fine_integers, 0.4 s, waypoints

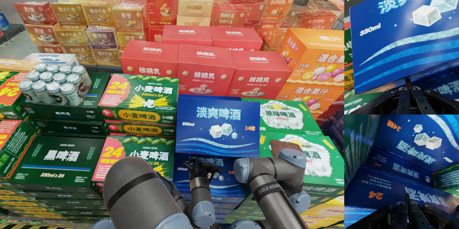R 317 -298 1097, 77 29 -56, -44 89 -14, 0. L 332 -102 1092, 92 -3 -38, -17 -93 -32, 0. Camera -88 29 1857, 67 -1 -74, 1 -100 2
31703,-29752,109691,-5745,20955,1061,7,33168,-10160,109172,-24268,4861,-16317,0

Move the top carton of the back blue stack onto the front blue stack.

31562,-29826,109100,-5751,20907,1050,38,33030,-10111,108678,-24260,4830,-16348,0
